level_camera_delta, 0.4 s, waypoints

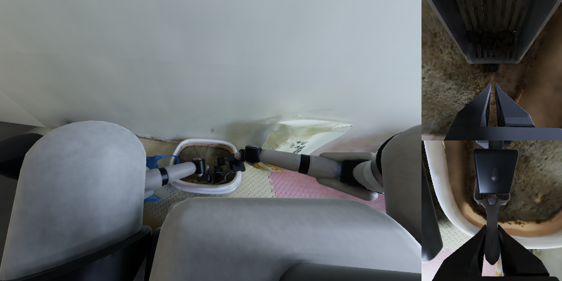R 135 609 349, -14 99 2, -8 -3 100, 21. L -29 703 339, 9 100 2, 8 1 -100, 9. Base. Camera 753, 1 72 69, 100 -1 0

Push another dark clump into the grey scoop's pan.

R500499502500500500479 L501499499500500501500 B500500500
